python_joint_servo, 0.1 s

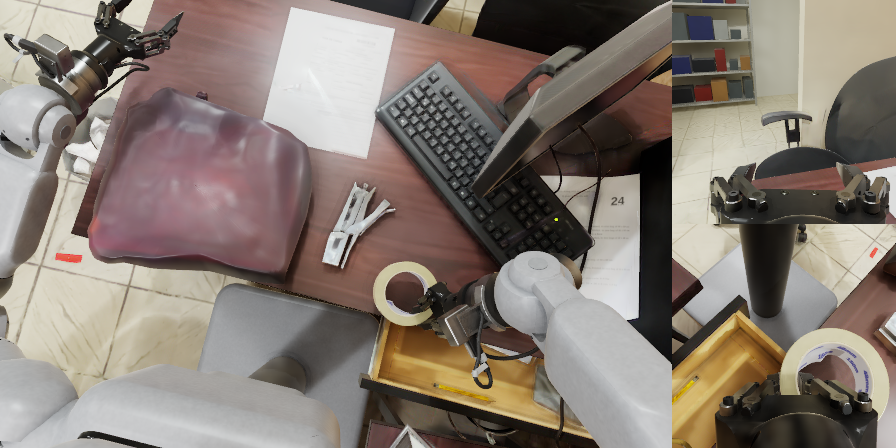R joints -81 -41 20 127 25 23 -41, 229 -240 222, -19 32 -93, 74 66 7, 19. L joints 49 -44 -27 -102 -48 35 6, 651 314 322, 91 -28 -30, -29 -96 1, 88. Camera 213 -100 1135, 16 4 -99, 23 -97 0
right.servo_j([-1.406, -0.711, 0.352, 2.212, 0.445, 0.403, -0.714])
right.gripper.move(0.019)
left.servo_j([0.851, -0.773, -0.471, -1.784, -0.834, 0.608, 0.104])
left.gripper.move(0.088)

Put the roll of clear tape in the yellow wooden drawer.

right.servo_j([-1.297, -0.695, 0.179, 2.255, 0.265, 0.537, -0.716])
right.gripper.move(0.000)
